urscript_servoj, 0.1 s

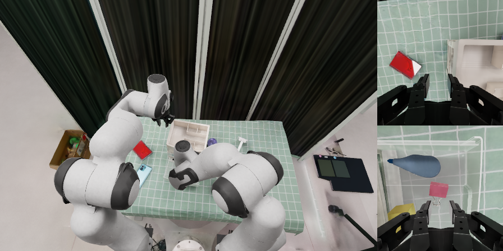R joints 27 13 11 -145 -5 157 94, 351 40 49, -1 0 -100, -99 10 1, 30. L joints -23 -1 14 -121 0 120 -49, 532 163 279, 0 0 -100, -10 -99 0, 30. Camera -89 -6 1210, 56 3 -83, 8 -100 2
servoj([0.4716, 0.2229, 0.1937, -2.5382, -0.0945, 2.7430, 1.6395]) # right
rq_move(166) # right
servoj([-0.4045, -0.0152, 0.2420, -2.1158, 0.0043, 2.0998, -0.8497]) # left
rq_move(165) # left

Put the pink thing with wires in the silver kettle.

servoj([0.4744, 0.2540, 0.1866, -2.5329, -0.1035, 2.7723, 1.6412]) # right
rq_move(155) # right
rq_move(164) # left
